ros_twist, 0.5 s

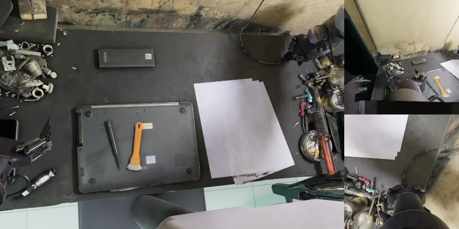R 496 -460 13, 0 0 -100, 94 33 0, 3. L 290 332 230, 77 -22 -60, -27 -96 0, 89. Camera 154 201 846, 19 -26 -95, -10 -96 25

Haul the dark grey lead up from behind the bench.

right_twist: {linear: {x: -0.003, y: 0.014, z: 0.132}, angular: {x: 0.12, y: 0.04, z: -0.06}}
right_gripper: {position: 0.000}
left_twist: {linear: {x: 0.000, y: 0.000, z: 0.000}, angular: {x: 0.00, y: 0.00, z: 0.00}}
left_gripper: {position: 0.089}
